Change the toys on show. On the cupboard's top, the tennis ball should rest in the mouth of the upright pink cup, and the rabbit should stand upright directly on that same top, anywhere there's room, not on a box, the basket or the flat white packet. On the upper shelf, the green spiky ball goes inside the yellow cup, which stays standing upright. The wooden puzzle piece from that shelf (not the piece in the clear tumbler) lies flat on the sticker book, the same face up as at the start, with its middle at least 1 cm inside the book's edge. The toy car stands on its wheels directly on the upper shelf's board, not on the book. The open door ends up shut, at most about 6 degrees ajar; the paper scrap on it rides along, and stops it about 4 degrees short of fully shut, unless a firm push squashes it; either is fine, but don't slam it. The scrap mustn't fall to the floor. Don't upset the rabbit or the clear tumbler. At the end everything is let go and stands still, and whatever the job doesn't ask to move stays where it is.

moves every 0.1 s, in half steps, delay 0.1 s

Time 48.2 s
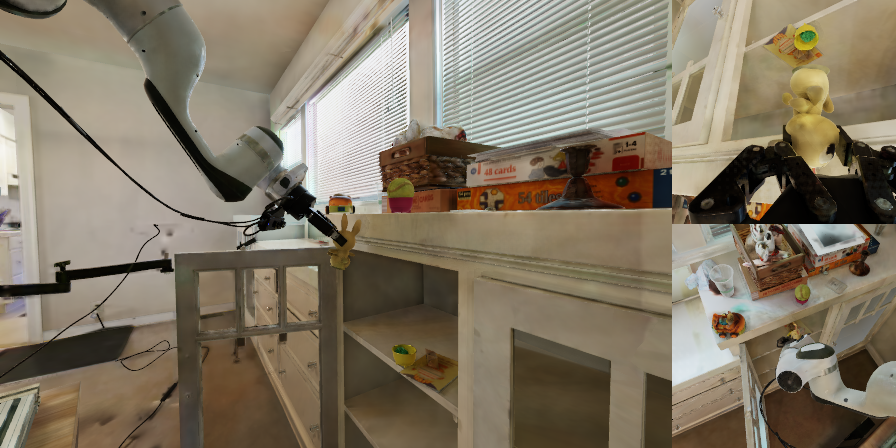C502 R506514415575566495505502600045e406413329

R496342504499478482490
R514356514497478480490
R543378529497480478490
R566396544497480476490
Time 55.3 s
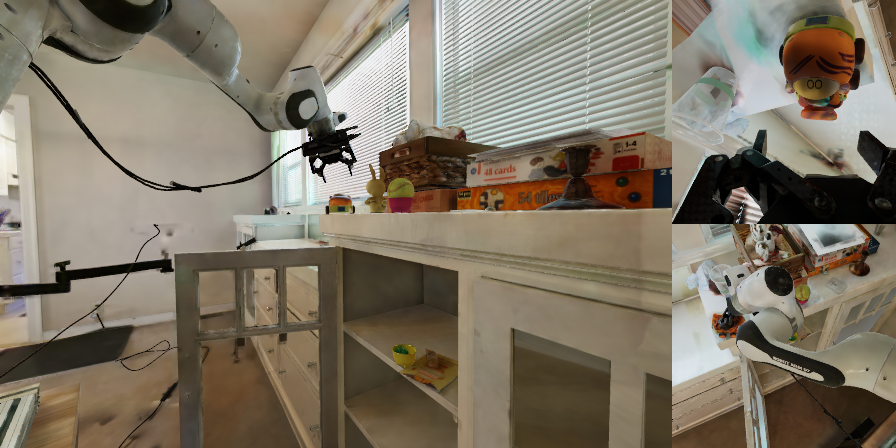C502 R505471480527576559404520517088e418424346

hold
hold
hold
hold
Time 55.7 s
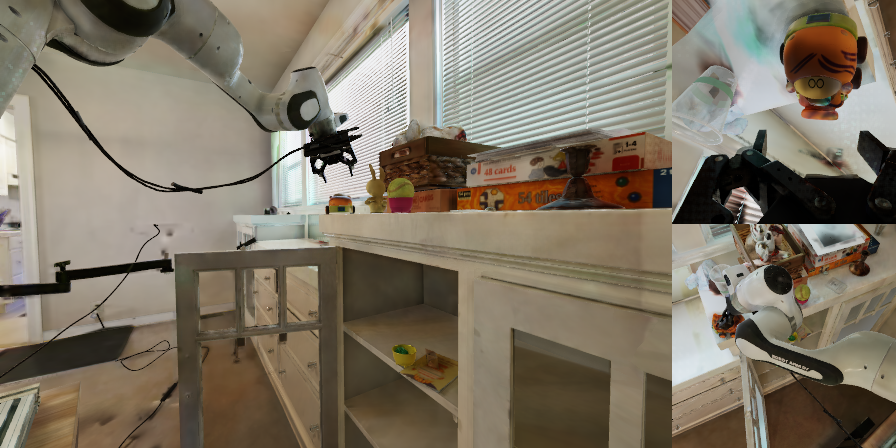C502 R505471481526576560403520517088e419424346

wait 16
R498516492
R496530486
R496540490
R500542496
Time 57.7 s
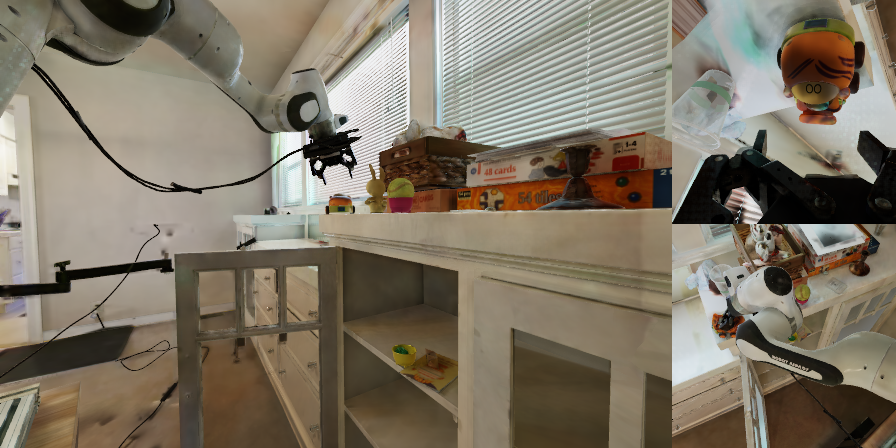C502 R505474480525577559403519517088e419424346

R504550506
R506560512
R509566518
R511570524
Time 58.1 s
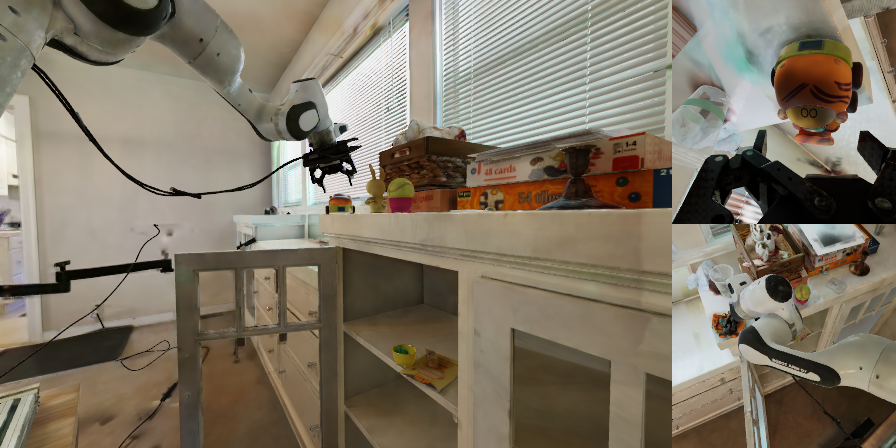C502 R504481479525578558403519517088e419424347

R513564526506500498500
R513556526506500498500
R511536520506500498500
R511518516506500498500
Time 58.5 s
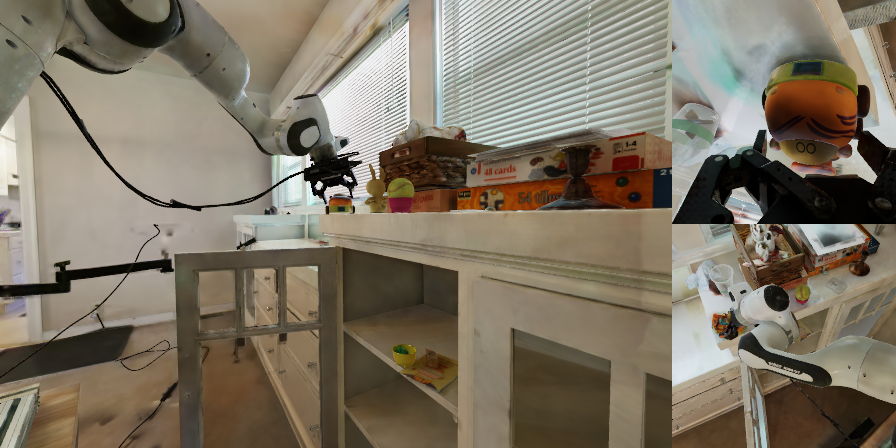C502 R505491481525578558403519517088e421426349

R508506514506498496500
R506500512504498496500
R506500512
R504502512
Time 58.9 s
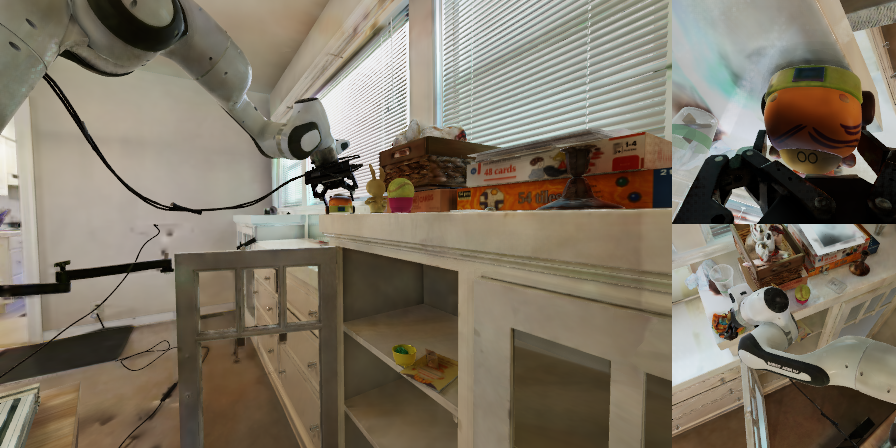C502 R505492481525577558403519517088e422427350

R506502512
R506504508
R504504506
R504502504
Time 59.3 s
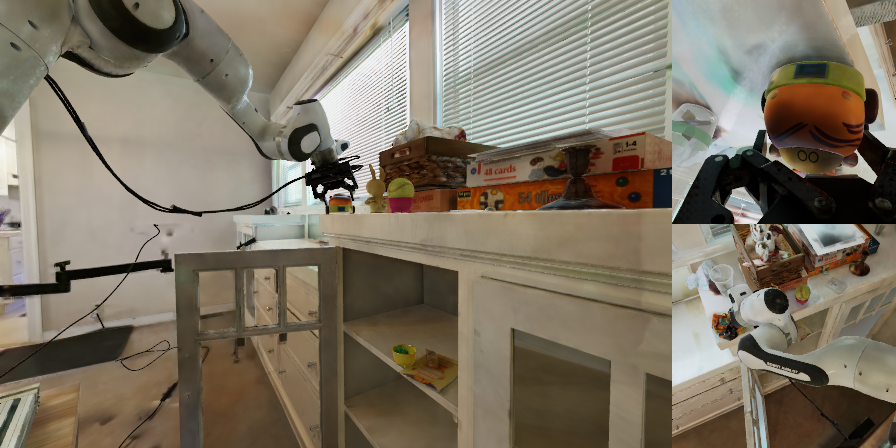C502 R506492482526576559403520517088e422428350

R502500504502500500460
R502498504500500500460
R500500502500500500460
R500502502500500502460
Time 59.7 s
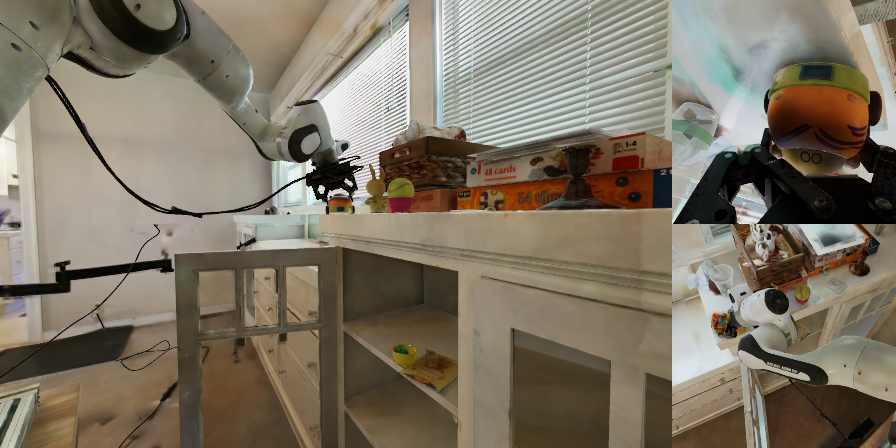C502 R506492482526576560404520517079e422428350

R500502502500500502460
R500502502500500502460
hold
hold
